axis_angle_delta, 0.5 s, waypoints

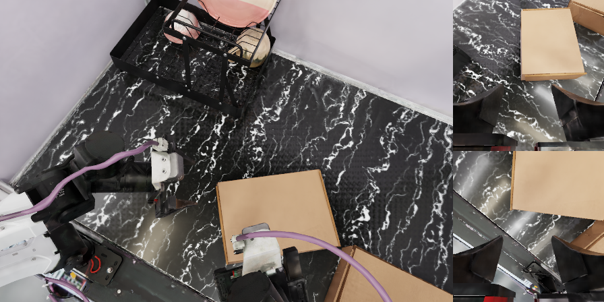R 138 -81 166, 41 38 -83, 68 -73 0, 85. L 247 119 159, 51 -76 -40, -83 -55 0, 85. Camera 146 -20 750, 31 17 -94, 45 -89 -1

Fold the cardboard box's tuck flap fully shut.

right position: 0.0 -0.3 0.3; rotation: -0.87 0.50 0.01 0.5; gripper: 8.6
left position: -0.8 0.5 -1.2; rotation: 0.69 0.71 -0.16 2.1; gripper: 8.6
